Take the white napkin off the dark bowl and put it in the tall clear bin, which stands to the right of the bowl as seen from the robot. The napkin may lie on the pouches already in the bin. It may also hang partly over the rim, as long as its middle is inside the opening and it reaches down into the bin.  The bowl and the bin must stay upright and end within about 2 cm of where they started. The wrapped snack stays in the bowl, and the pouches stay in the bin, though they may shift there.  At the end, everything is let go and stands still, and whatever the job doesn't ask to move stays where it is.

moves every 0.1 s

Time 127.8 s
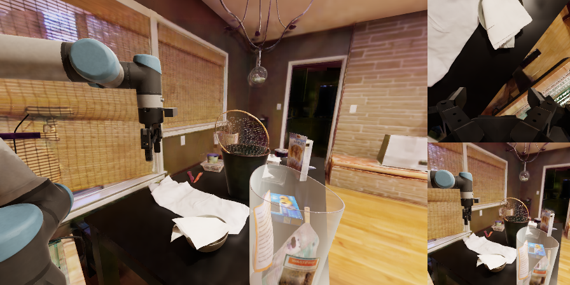C512 R451545389500600502506502400085

R500506502497498499500
R499511504494495498500
R498522507488491496500
R497528509484489495500
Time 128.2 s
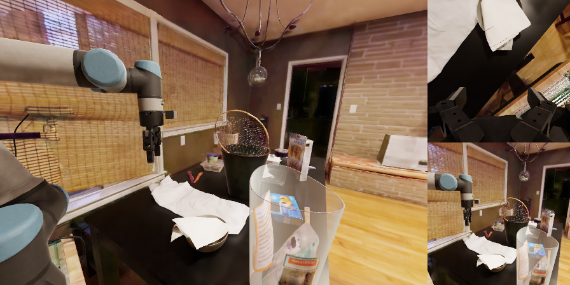C512 R451550390504600493512492401085

R498536511480486493500
R498539511479485493500
R499542510478484493500
R499542510477484493500
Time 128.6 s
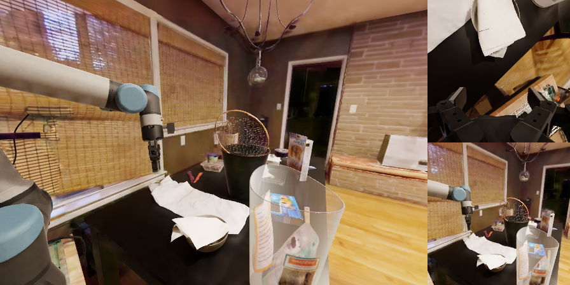C512 R451563394517594469528466410085

R501542509477484493500
R501541508477484493500
R503541507478484493500
R503541507478484492500
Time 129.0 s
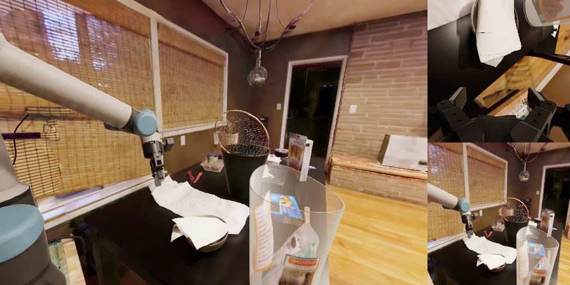C512 R452577398534580450539440430085

R504542506478484492500
R505542505477484492500
R506542503477484493500
R507541503477484493500
